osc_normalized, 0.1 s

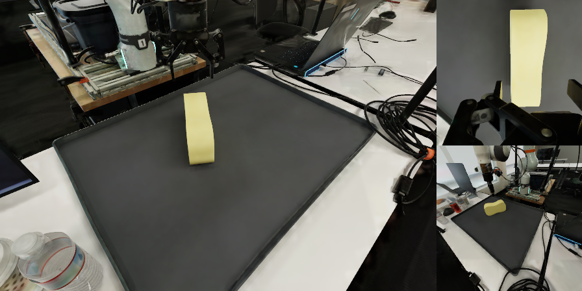R 521 -91 208, 0 -1 -100, 54 84 -1, 88. Camera 920 -363 465, -52 47 -72, 66 75 1

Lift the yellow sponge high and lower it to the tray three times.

[0.001, -0.002, 0.001, 0.000, 0.000, 0.000, -0.99]
